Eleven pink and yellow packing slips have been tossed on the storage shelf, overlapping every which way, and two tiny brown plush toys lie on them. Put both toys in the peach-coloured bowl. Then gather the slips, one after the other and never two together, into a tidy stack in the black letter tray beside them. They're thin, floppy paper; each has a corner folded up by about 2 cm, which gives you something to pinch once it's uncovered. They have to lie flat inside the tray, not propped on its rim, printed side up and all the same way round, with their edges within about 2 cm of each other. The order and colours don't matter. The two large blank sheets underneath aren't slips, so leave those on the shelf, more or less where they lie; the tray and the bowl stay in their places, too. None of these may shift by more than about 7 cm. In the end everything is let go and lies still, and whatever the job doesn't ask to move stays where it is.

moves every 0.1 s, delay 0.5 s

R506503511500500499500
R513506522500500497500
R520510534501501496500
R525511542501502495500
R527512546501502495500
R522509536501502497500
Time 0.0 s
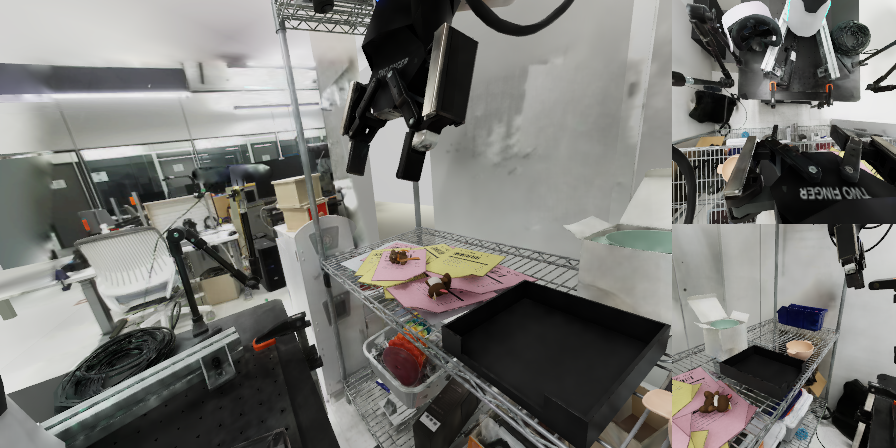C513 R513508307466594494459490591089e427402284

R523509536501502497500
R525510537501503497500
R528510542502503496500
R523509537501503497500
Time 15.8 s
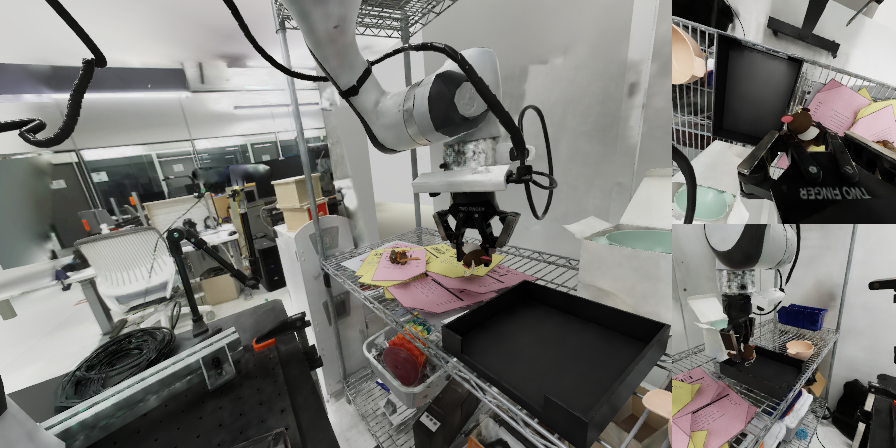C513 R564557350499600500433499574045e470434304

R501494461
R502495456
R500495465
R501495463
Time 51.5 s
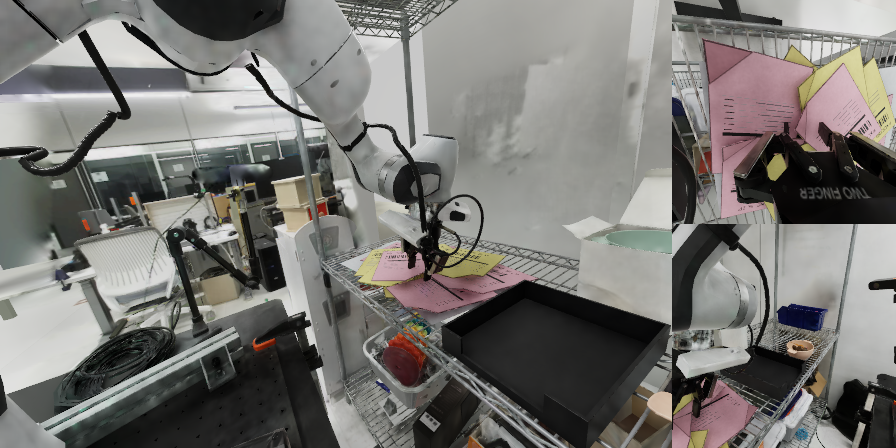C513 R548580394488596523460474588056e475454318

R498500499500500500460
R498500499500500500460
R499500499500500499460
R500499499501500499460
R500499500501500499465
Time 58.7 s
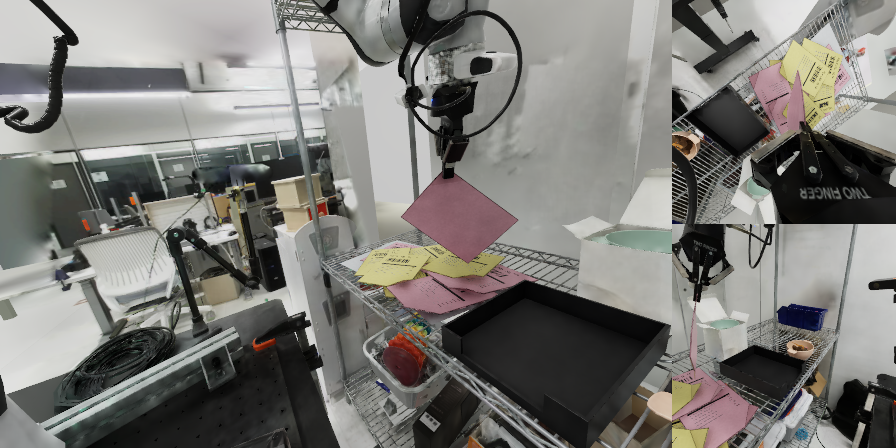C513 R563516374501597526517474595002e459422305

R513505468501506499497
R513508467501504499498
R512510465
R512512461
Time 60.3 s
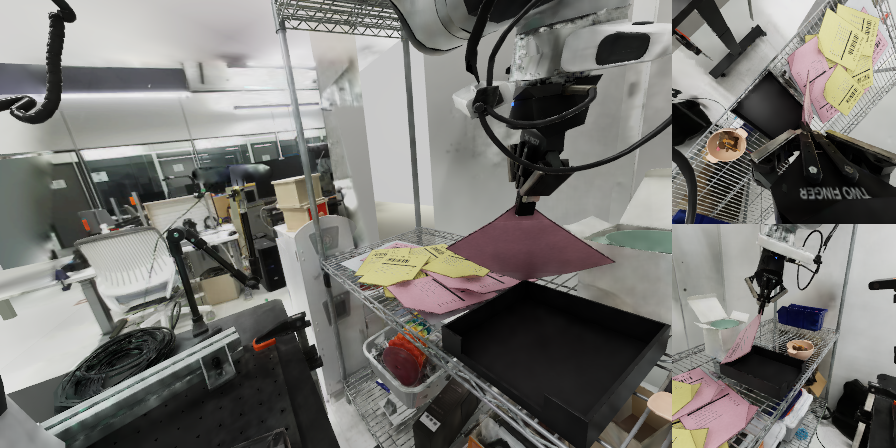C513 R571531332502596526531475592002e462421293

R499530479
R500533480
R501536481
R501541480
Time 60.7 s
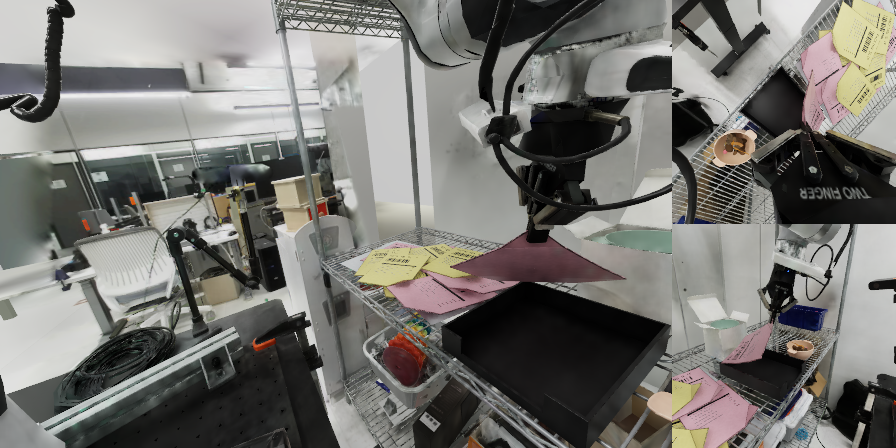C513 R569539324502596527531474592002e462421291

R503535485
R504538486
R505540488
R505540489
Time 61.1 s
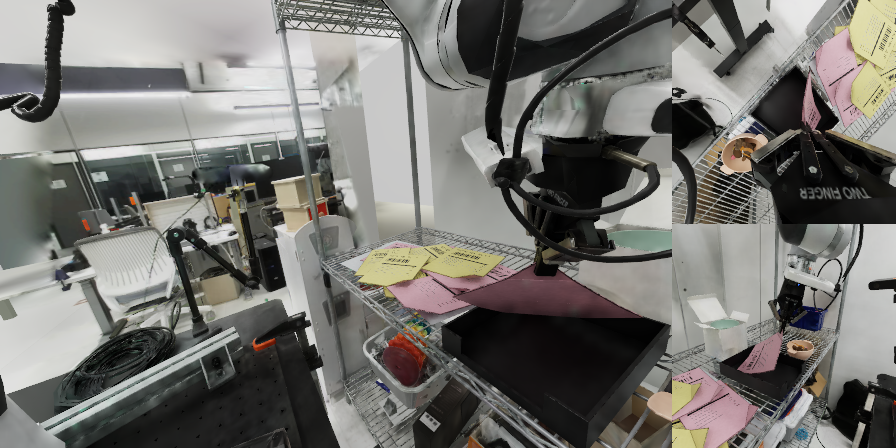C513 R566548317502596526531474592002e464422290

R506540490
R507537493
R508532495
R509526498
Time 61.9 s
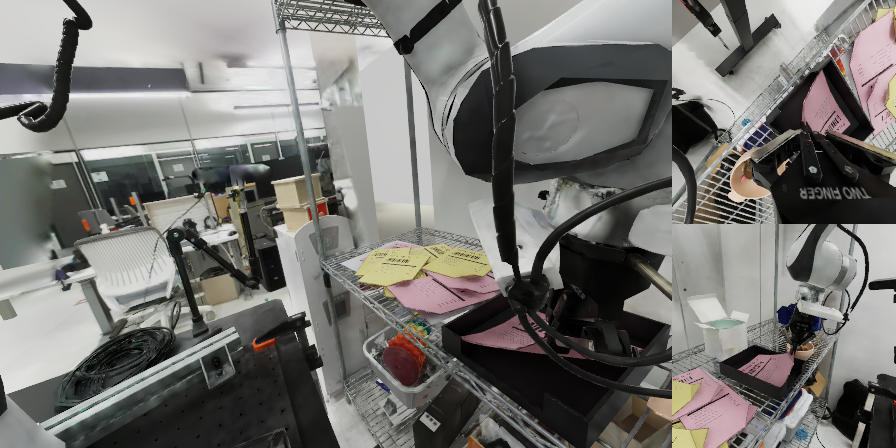C513 R562568308502597526531475592002e471429288

R513515501
R513516501
R514516501
R514513502
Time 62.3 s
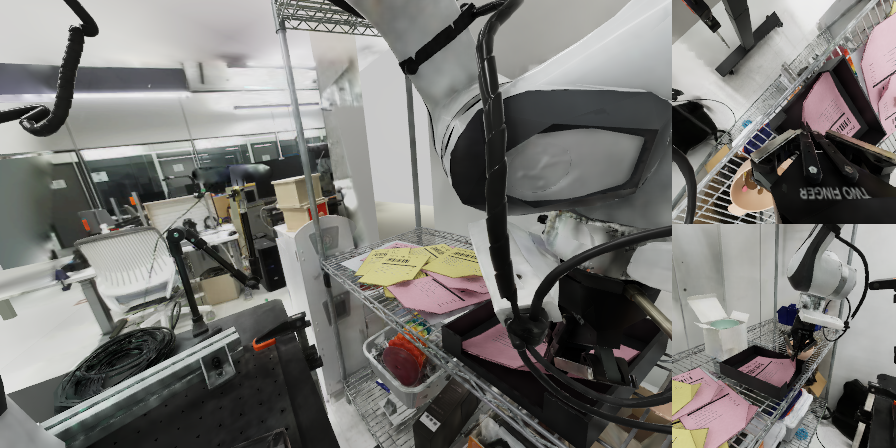C513 R561573307502597526531475592002e473431287

R515510502
R515507502
R515506503
R514506503
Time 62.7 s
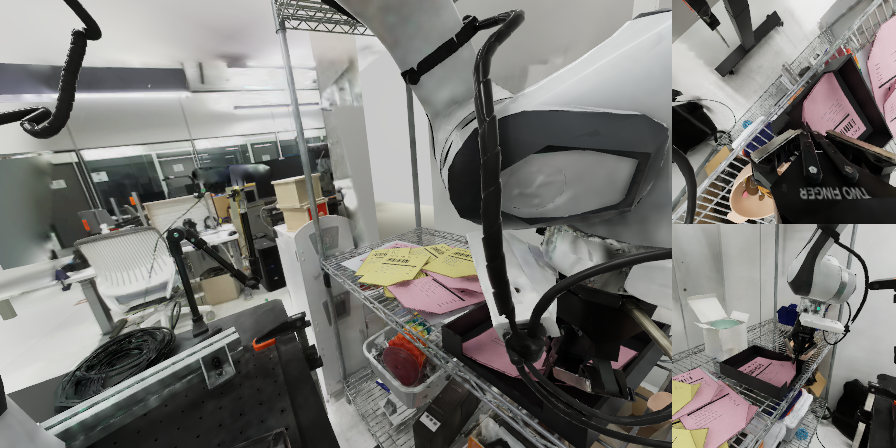C513 R561576306502597526531475592002e474433287

R514506503
R512506502
R509505501
R505503500
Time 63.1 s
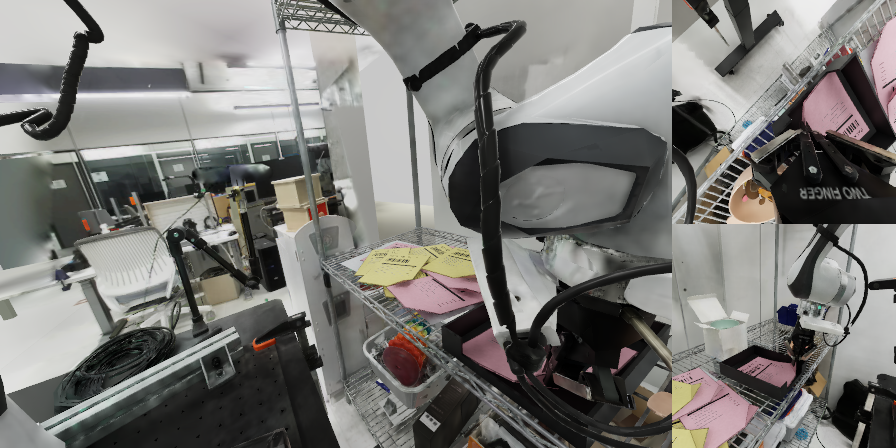C513 R561577306502597526530475592002e475434287

R502501500
hold
R499498500
R498498500
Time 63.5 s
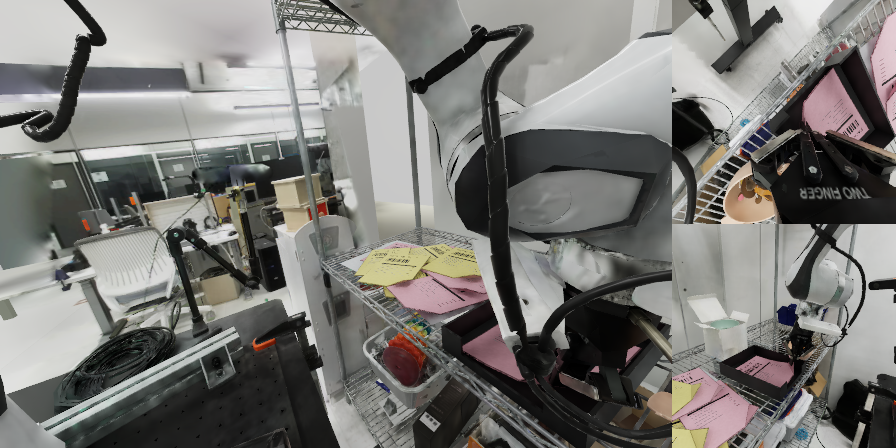C513 R564578307504596527529473592002e476435287

R498498500
R498498500
R498498500
R498498500
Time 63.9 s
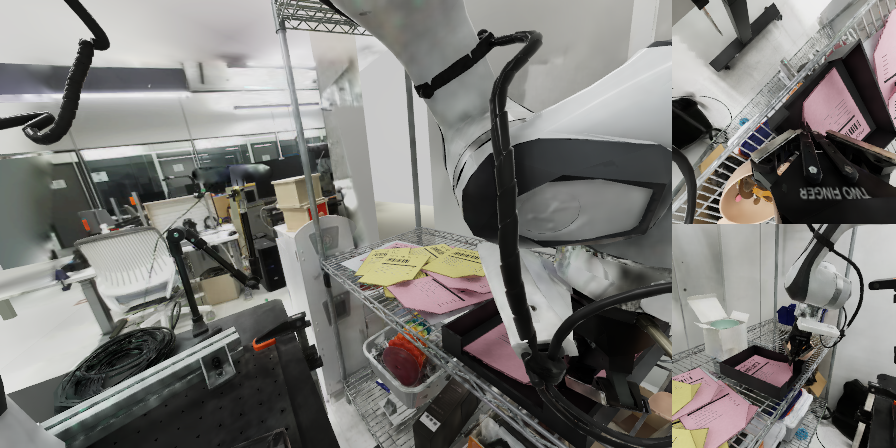C513 R565579307504596527529473592002e477436286

R498498500
R498498500
R498498500
R498498500
R498498500
R498499500
R497499500
R497500500
R497500500
R498500500500500501540
R499499500500500501540
R499499500500500501540
R499499500500500501532
R499500500500500501523
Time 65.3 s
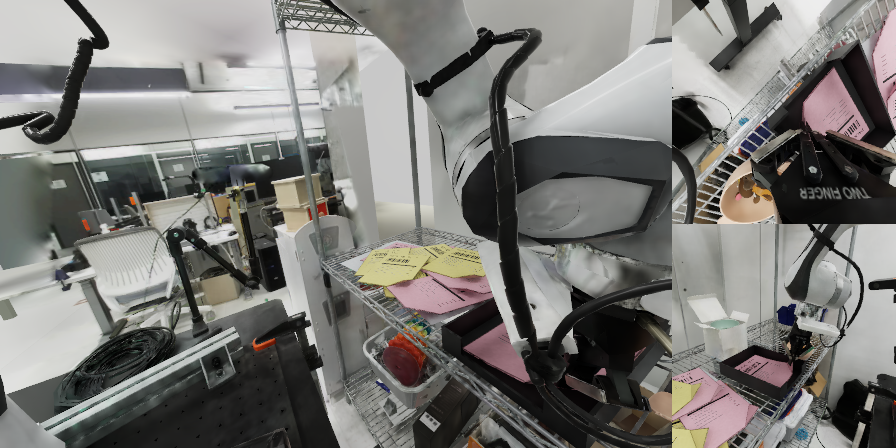C513 R565578307504596527529473592002e476436286

R499500500500500501514
R499500500499500501505
R500499499
R500484499
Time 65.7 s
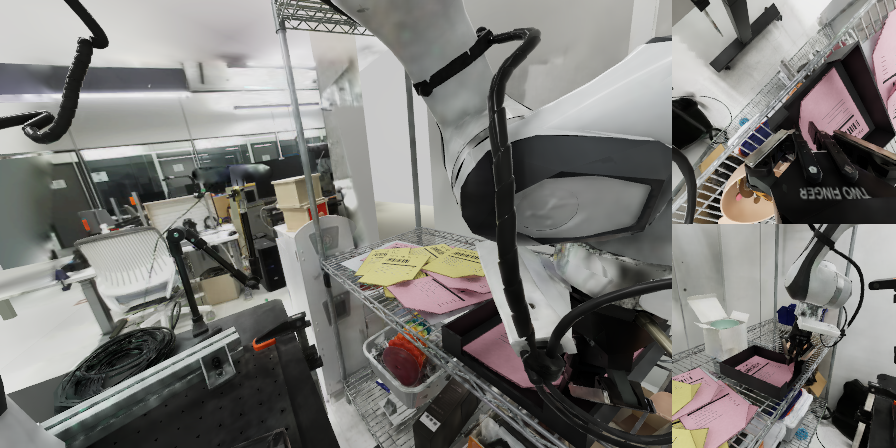C513 R564578307504596527529473592030e476436286

R501469499
R502450503499499499500
R501437508499497499500
R501449521499496499511
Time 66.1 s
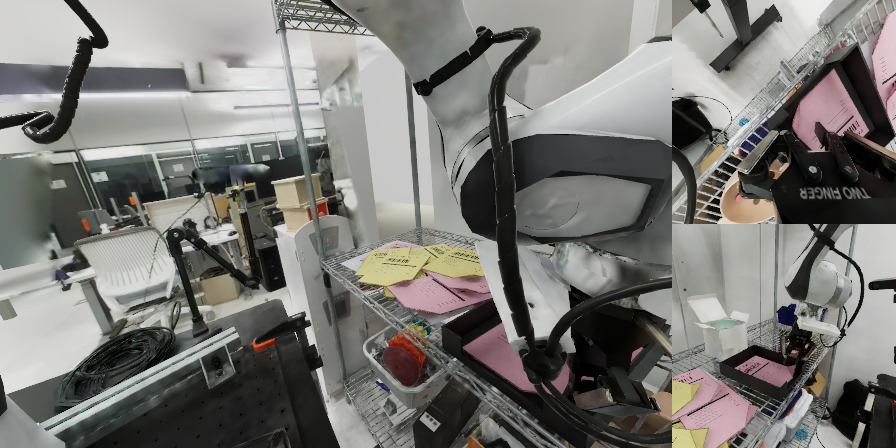C513 R564578307503596527529473592044e476435286

R501465532498496500511
R502483539498496500510
R502498529497497500500
R506503530498497499500
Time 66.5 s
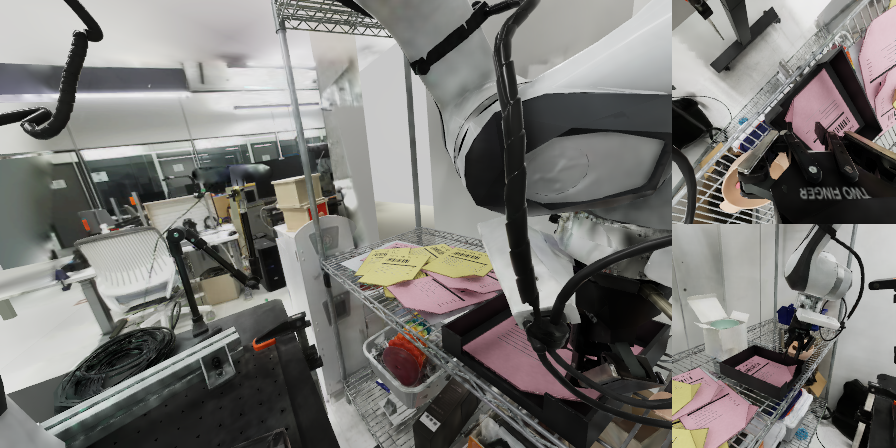C513 R566565310504596528528472592045e472430288

R511504531498497499500
R516503537498497498500
R517504530498498499500
R518507534498497499500
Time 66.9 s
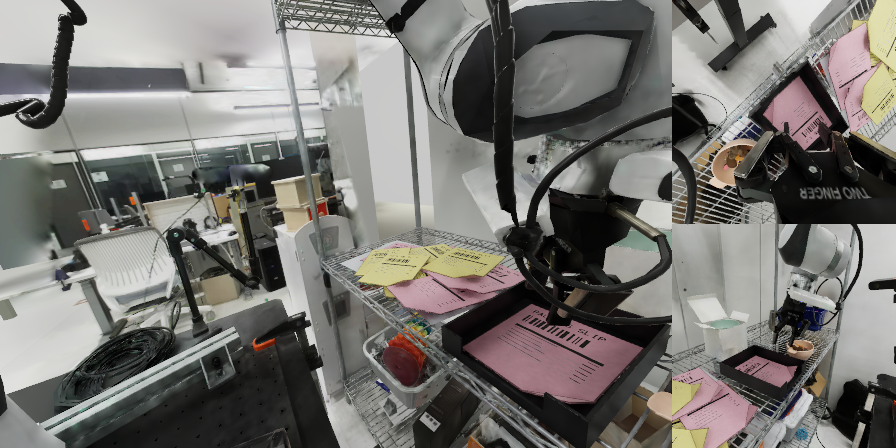C513 R565557320503596528524472593056e468426290

R519509537498497499500
R520509542499496499500
R518509533499497499500
R519510535499497499500
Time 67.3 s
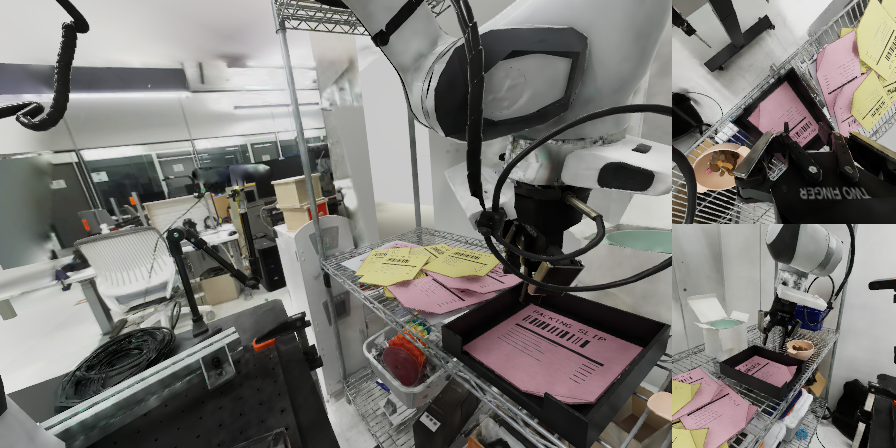C513 R565555330503596528522472594056e467426294

R519510537499497499500
R520510543499497499500
R518510534
R519512536499497499500
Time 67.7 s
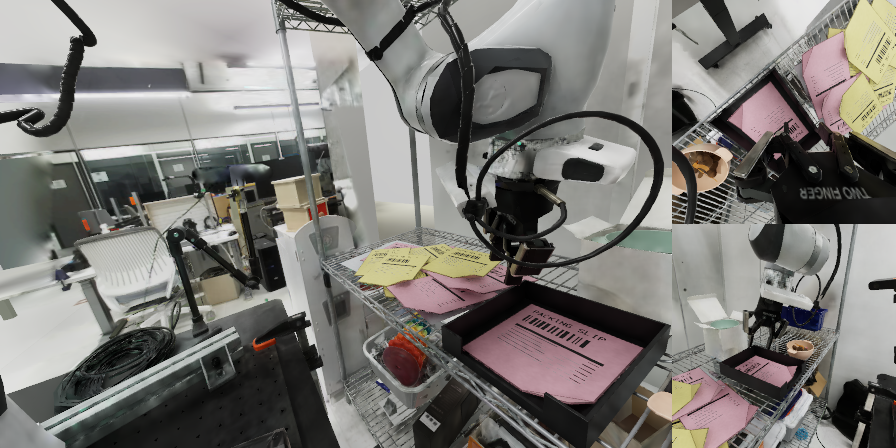C513 R567555342503596528518472594056e469429299

R519513538499497499500
R521514544499497499500
R519513535
R519516537
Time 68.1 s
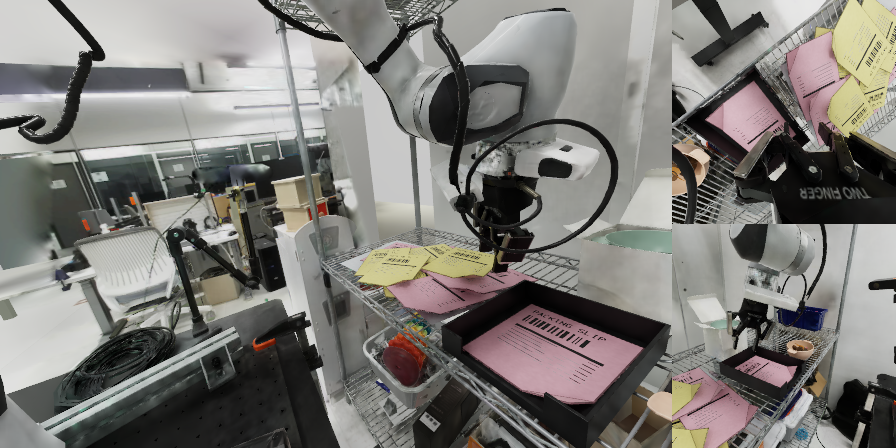C513 R569555352502596528516472595056e470433303

R519518538499498499500
R521519543
R519518534
R518528530
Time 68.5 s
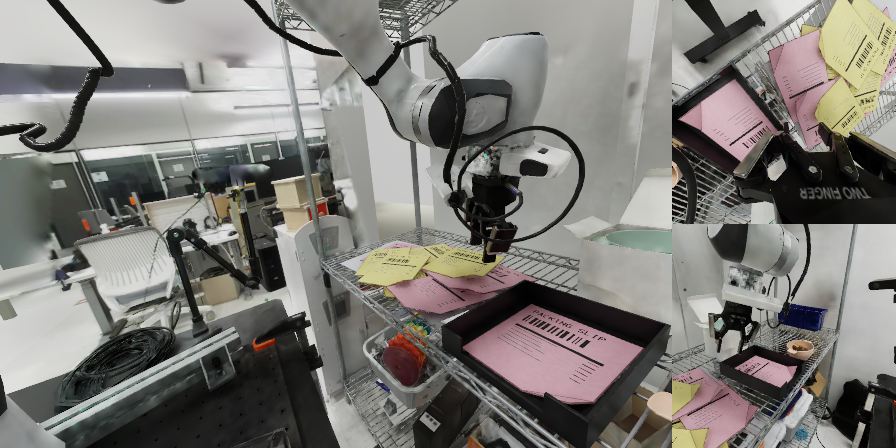C513 R571556364502596527512473595056e472438308

R517538525
R516540519
R515543516
R514541512
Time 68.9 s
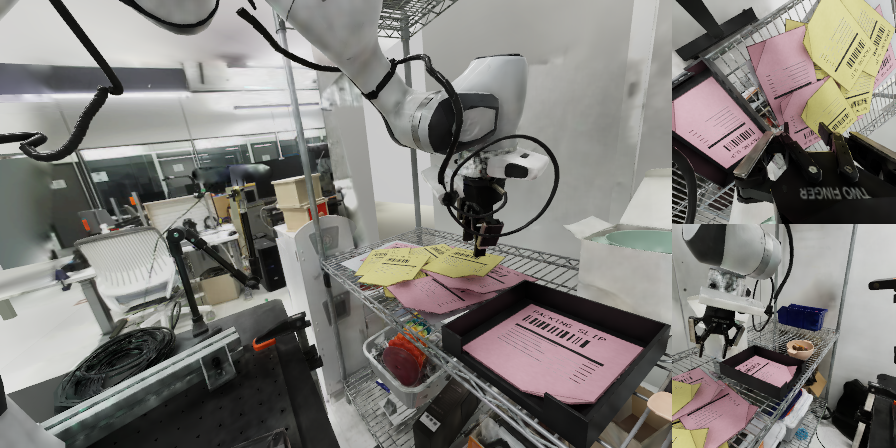C513 R573558375502596527511473596056e474445312

R514537510
R514529508
R513525507
R512522506
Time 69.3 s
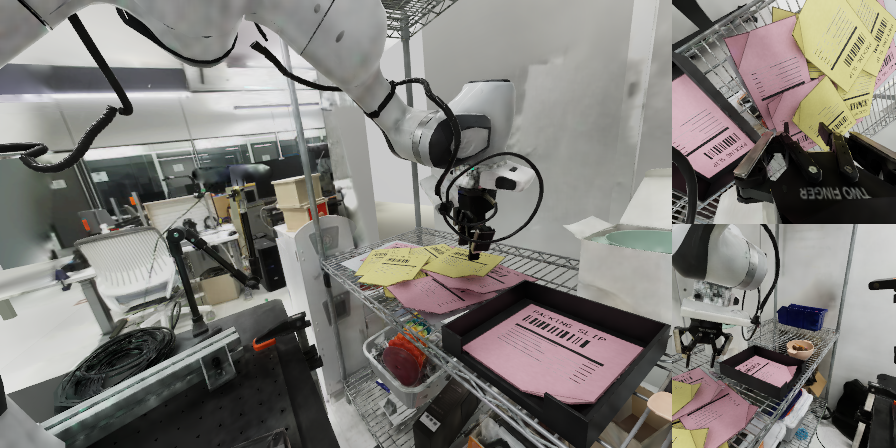C513 R574566380501596527511473596056e476452315

R511521506
R511521505
R510520505
R510518504
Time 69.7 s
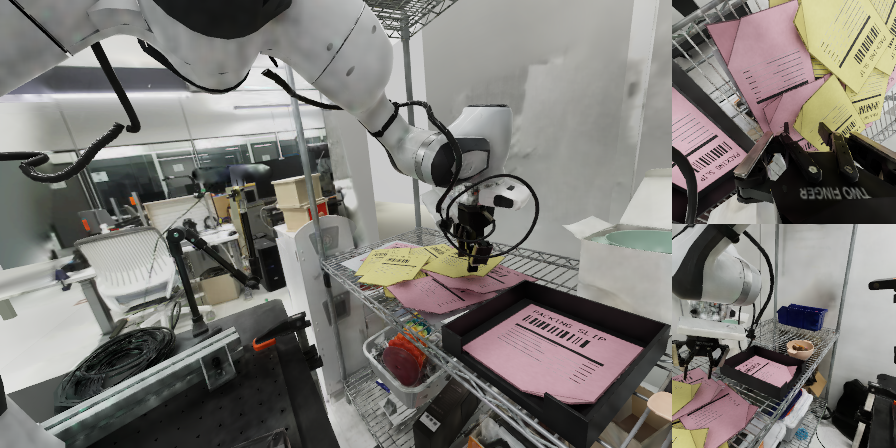C513 R574573382501596527511473596056e477459317

R510518504
R510518503
R509517503
R509515502
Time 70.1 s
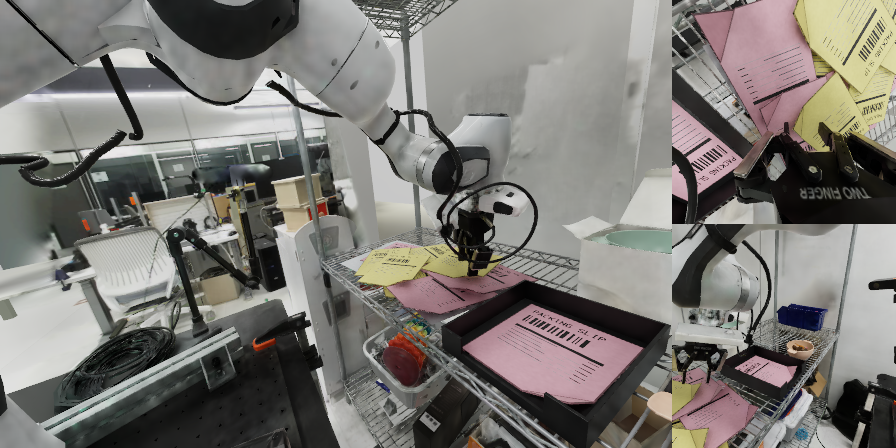C513 R575576383501596527511473596056e478462318

R508512502
R508511502
R508510501
R508510501
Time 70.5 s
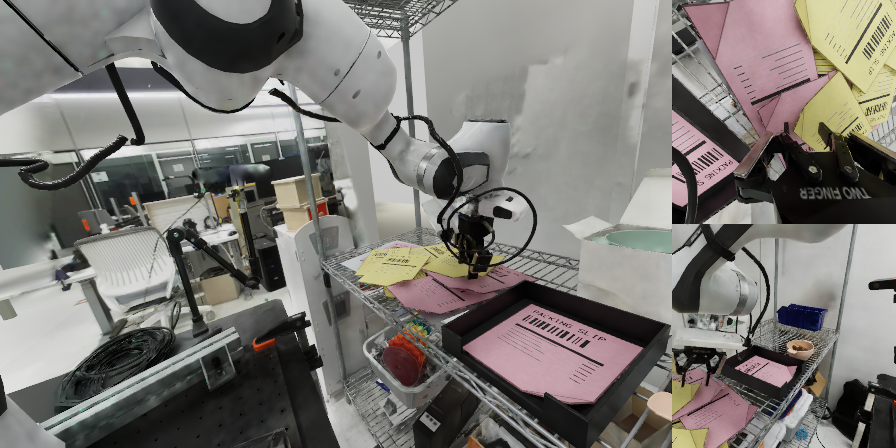C513 R575578384501596527510473596056e478465318

R507510501
R505507501
R504504501
R503500500
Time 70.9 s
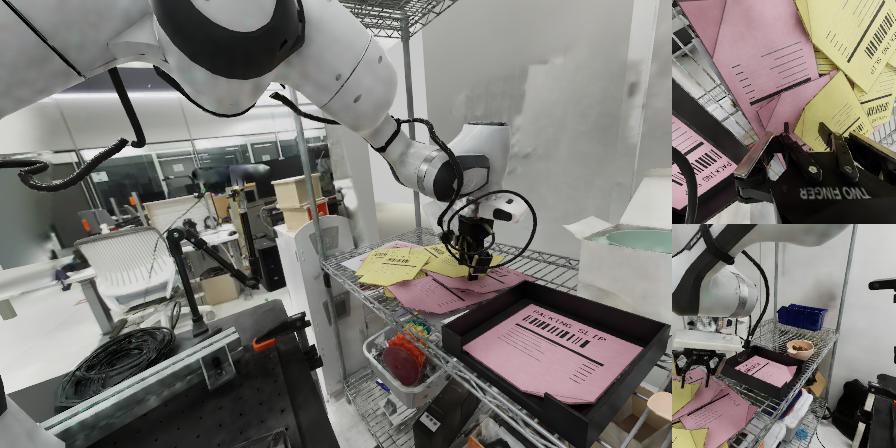C513 R576579384501596527510473596056e478466318

R502498499
R500497499
R499498499
R498499500
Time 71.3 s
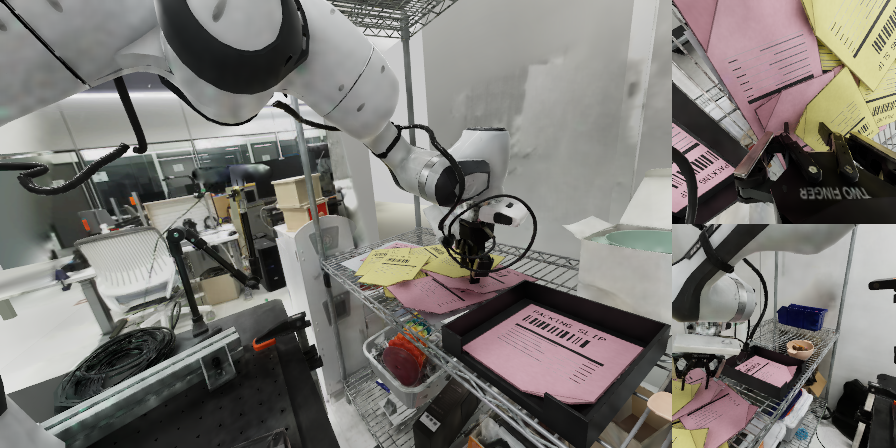C513 R577582385502597526511474596056e479469318

R498499500
R498499500
R498499499
R498499499
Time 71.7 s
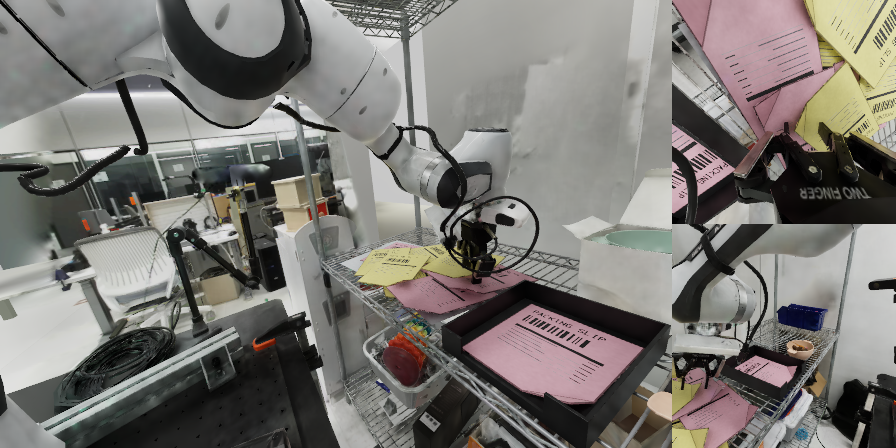C513 R578582385503596527511473596056e479470318

R498499499
R498499499
R498499499
R498499499
R498499499
R498499499
R498499499
R498499499
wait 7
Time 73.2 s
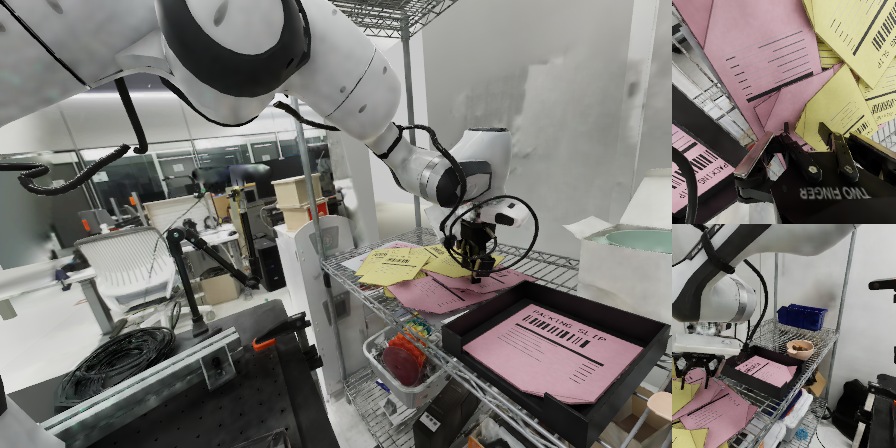C513 R577581385502596527511473596056e479469318

R501501500500500500460
R501500500500500500460
R501500500500500500460
R501500500500500500460
R501500500500500500465
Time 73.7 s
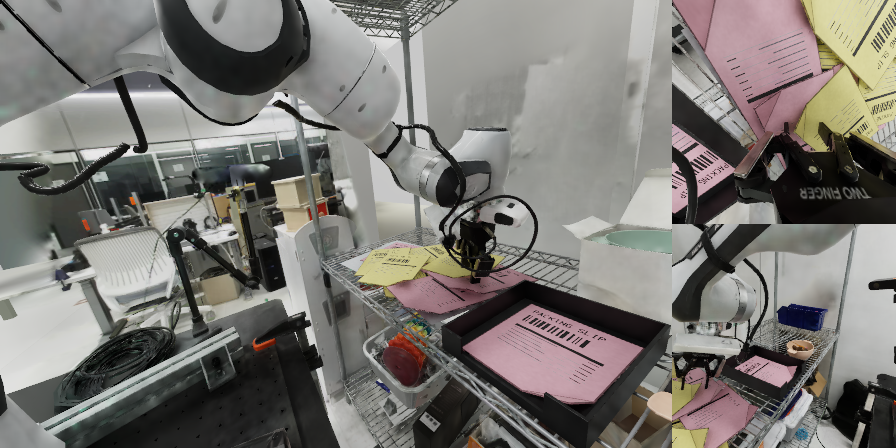C513 R577581385502596527511473596056e479469318

R501500500500500500474
R501500500500500500484
R501500500500500500493
hold
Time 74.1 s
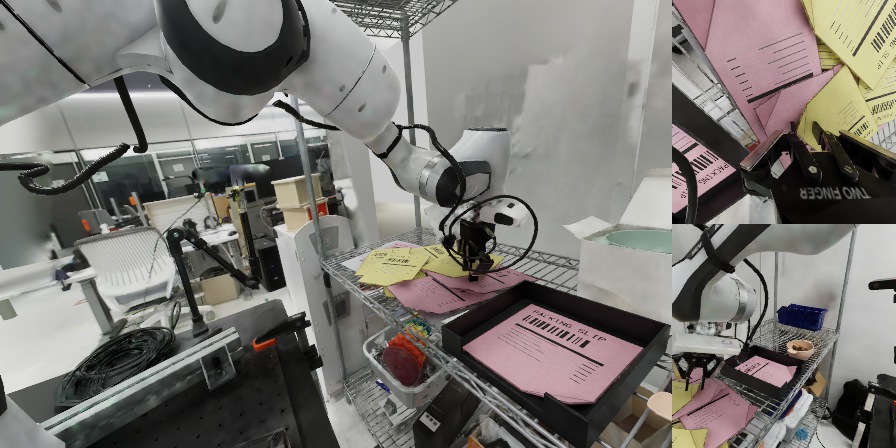C513 R577581385502596527511473596021e479469318

hold
R501488502
R501476504
R499455507
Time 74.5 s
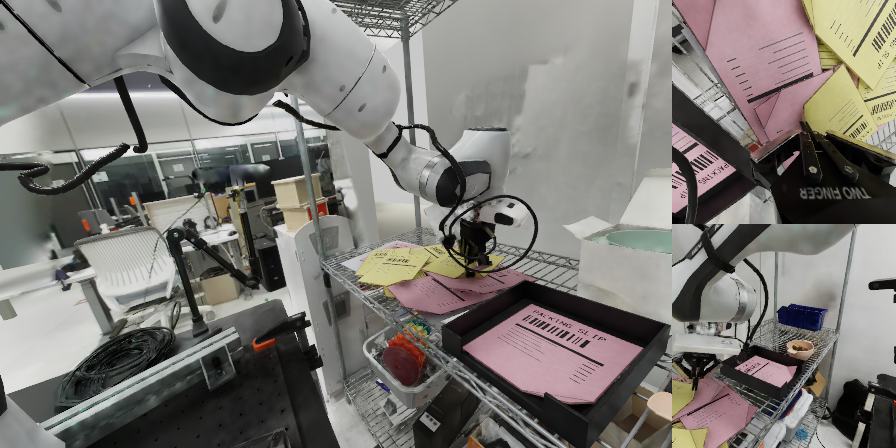C513 R577581385502596527511473596002e479469318

R496439508
R491427507499501501497
R486422505498502502497
R480422501498503503497
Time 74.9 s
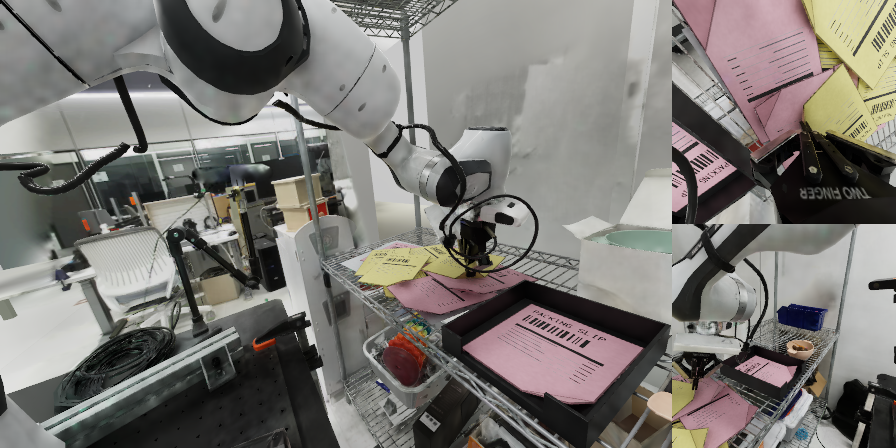C513 R578580385503596527511473596002e479467318

R477424499498504503497
R474426496498505503497
R472428494498505503497
R471433493498505503497
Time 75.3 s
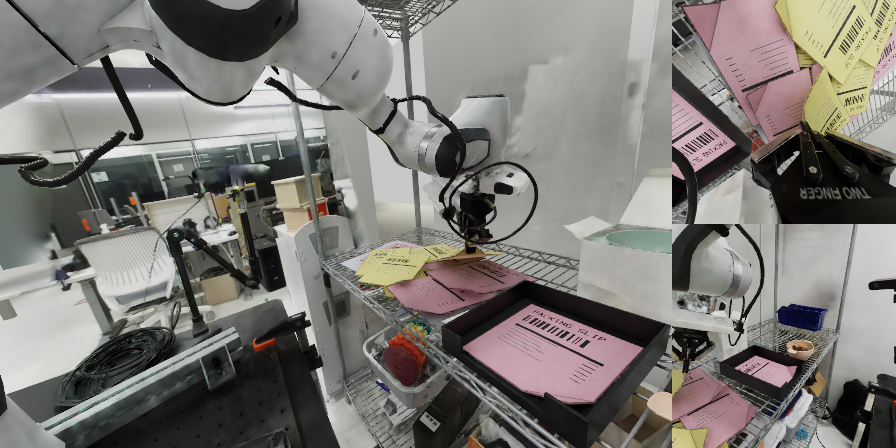C513 R579557389505596528509471595002e476456318

R471437493498504503497
R472447492498504503497
R474456492498504502497
R480474493498503502497
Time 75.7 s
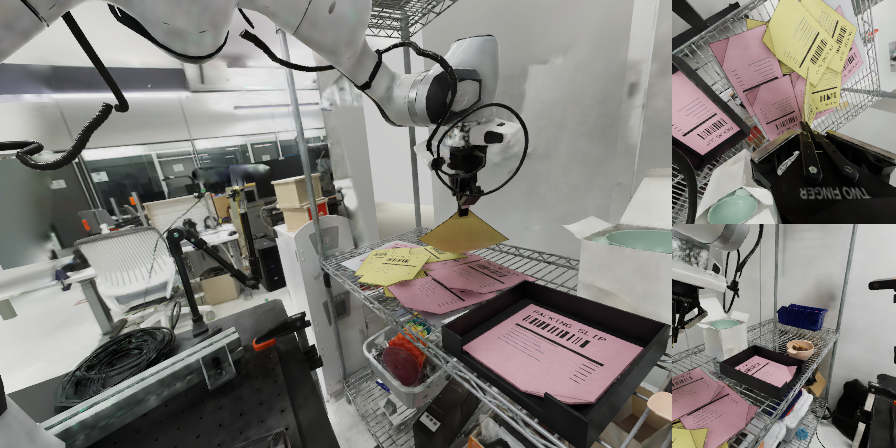C513 R576537391505596528511471595002e471444316

R485488494498502502497
R489499495498502502497
R493503496498502502497
R494504497498502502497
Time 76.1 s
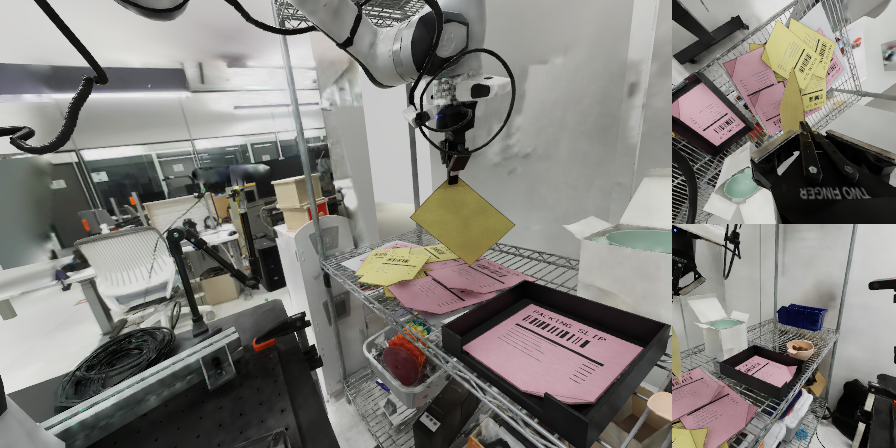C513 R570518390505596528513471595002e465433314

R495502498
R496500499
R497499500
R498498500
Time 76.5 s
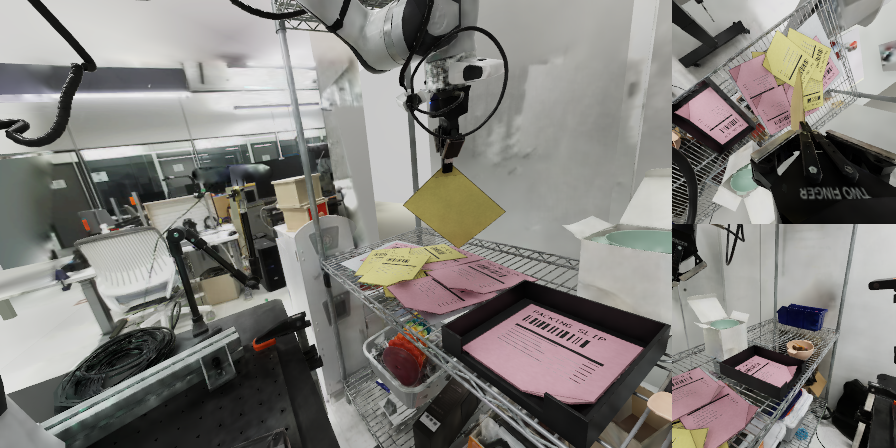C513 R568515389504596528514472595002e462430313

hold
hold
hold
hold
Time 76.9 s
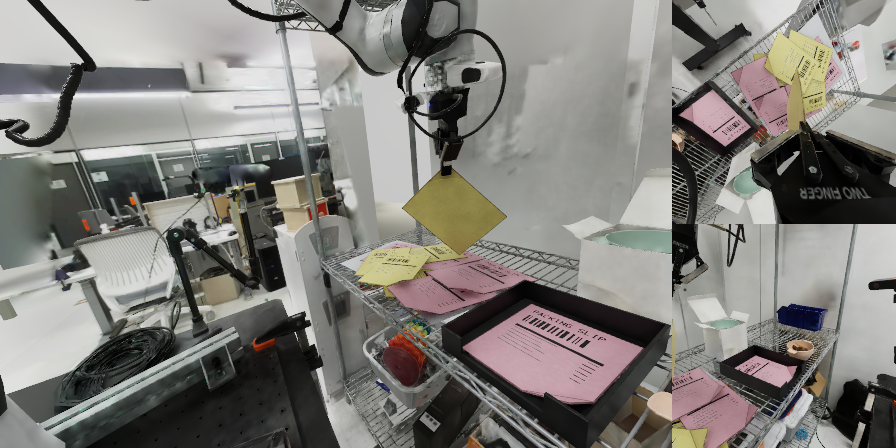C513 R567516389504596526516473595002e462429313

hold
R503501485500502499497
R505502470500505498497
R505501469500505498497
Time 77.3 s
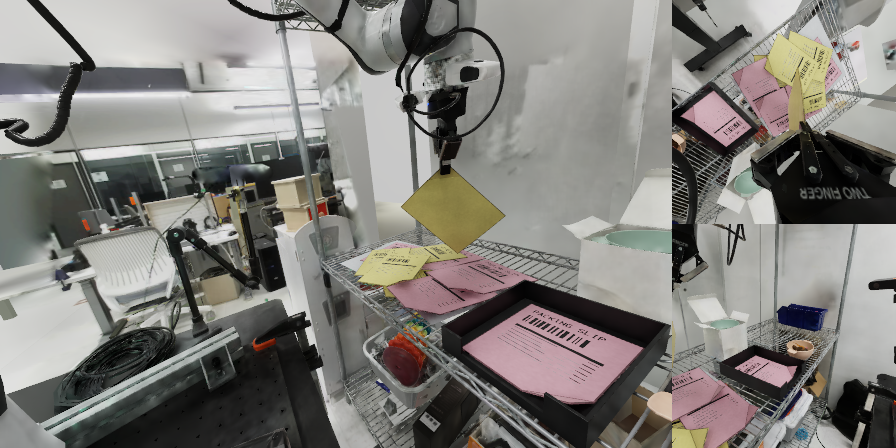C513 R566515389503596526516474595002e462429312

R506501464501506498497
R506501461501507497497
R506503457501508497497
R504502466502506497497
R503503465502506497497
R504504464502506497497
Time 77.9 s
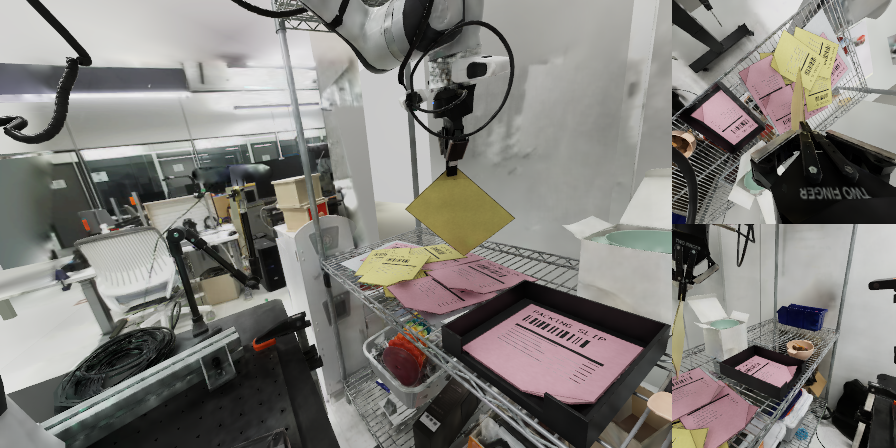C513 R568516380505597524520475595002e460426310

R505505460502507497497
R504504468502505497497
R504506467503503498497
R504507467503501498497
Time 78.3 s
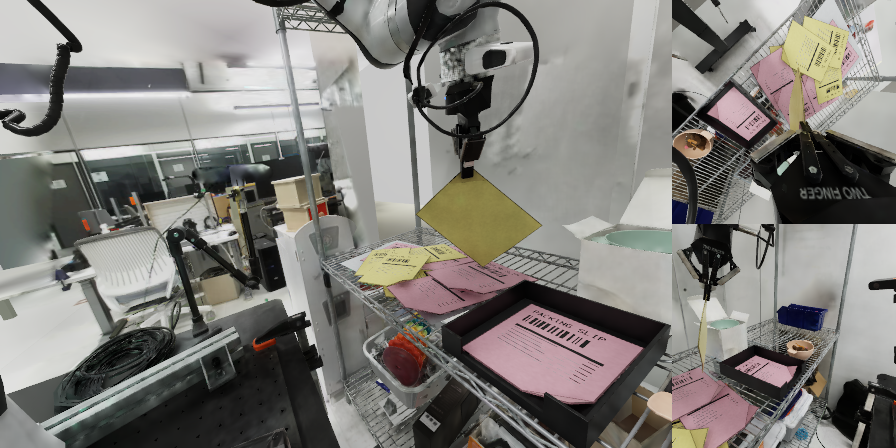C513 R570517368508597523527476593002e458422306

R505510462503499498497
R505508470504499498497
R504512472504499498497
R502517473504499497497
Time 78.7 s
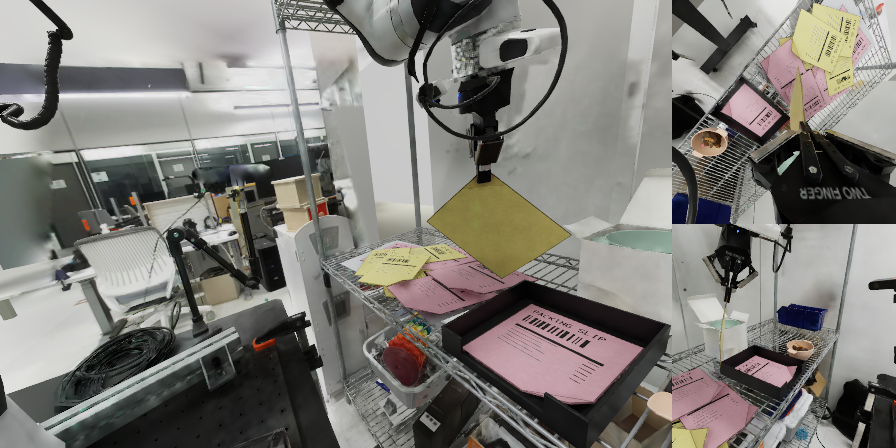C513 R571519356511597521533477592002e457420303

R501522470503498497497
R502518477503498497497
R501520476503498498497
R500522476504498497497
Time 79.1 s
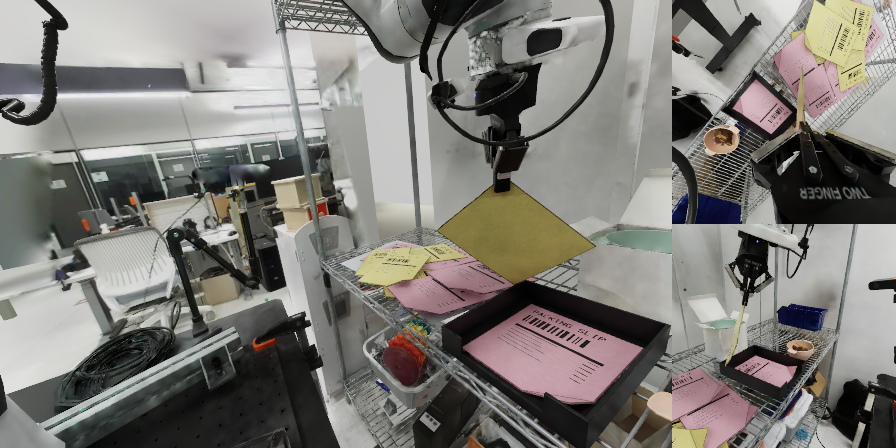C513 R571523344510597521534477591002e457418299

R499527473504499497497
R500522478503499497497
R499525479503499497497
R499527480503499497497
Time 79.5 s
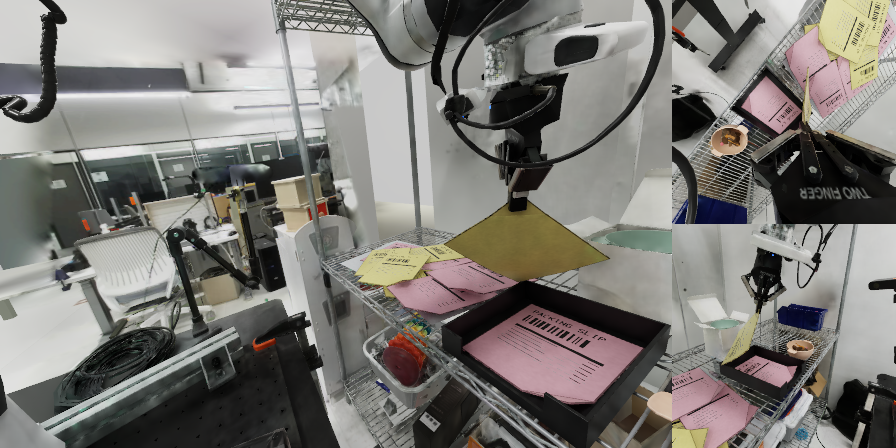C513 R570530334510597521533477591002e457418297

R499532478503499497497
R501527483503499497497
R502531484503499497497
R503535485503498497497
